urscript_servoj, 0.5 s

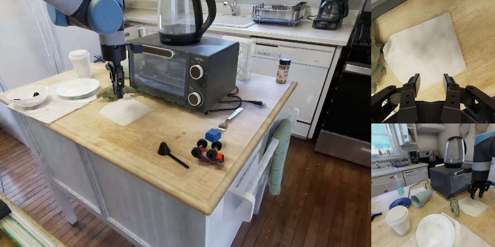R joints -194 -77 117 -124 -91 18, 485 17 85, -10 1 -99, -52 -85 4, 38. Camera 2 -557 419, 70 45 -55, 53 -85 -2
servoj([-3.3795, -1.3503, 2.0487, -2.1634, -1.5809, 0.3126])
rq_move(141)

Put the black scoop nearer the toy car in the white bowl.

servoj([-3.5115, -1.3658, 2.0890, -2.2111, -1.5800, 0.3396])
rq_move(142)
